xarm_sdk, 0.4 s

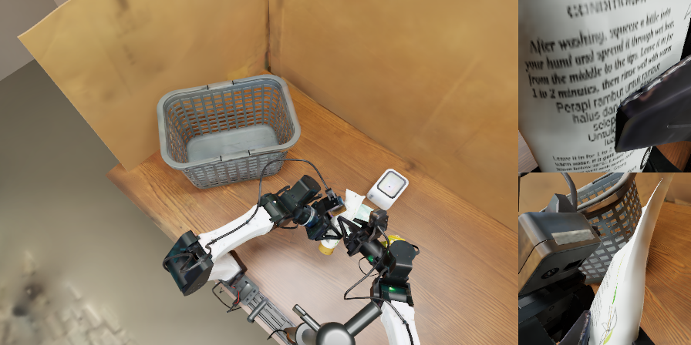R 307 75 264, 24 96 -17, 84 -29 -46, 20. L 280 74 218, 36 -76 -53, -59 -63 50, 34. Camera -59 40 1150, 32 31 -89, 66 -75 -2
right.set_servo_cartesian([307.2, 75.3, 264.3, -110.2, -60.5, 3.7])
right.set_gripper_position(167)
left.set_servo_cartesian([280.5, 73.6, 218.2, 136.8, -43.1, -10.6])
left.set_gripper_position(283)

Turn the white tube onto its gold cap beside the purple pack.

right.set_servo_cartesian([287.5, 70.9, 273.2, -85.6, -83.6, -20.2])
right.set_gripper_position(138)
left.set_servo_cartesian([278.5, 74.8, 219.7, 160.7, -62.5, -29.7])
left.set_gripper_position(241)
